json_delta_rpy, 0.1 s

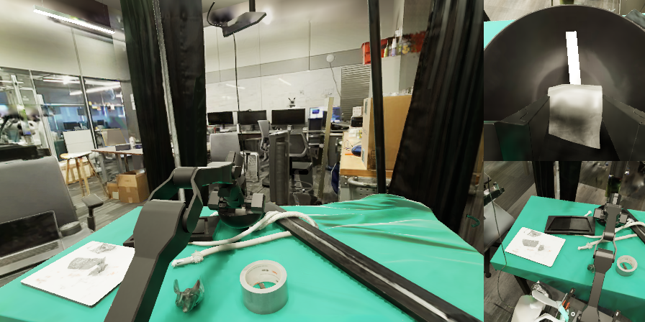R 617 153 60, 62 16 -76, 24 -97 -1, 41. Camera 5 -205 397, 85 48 -21, 48 -88 -5

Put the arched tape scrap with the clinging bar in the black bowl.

{"arm": {"position": {"x": 0.1, "y": -0.2, "z": 0.3}, "grip": 0.65}}
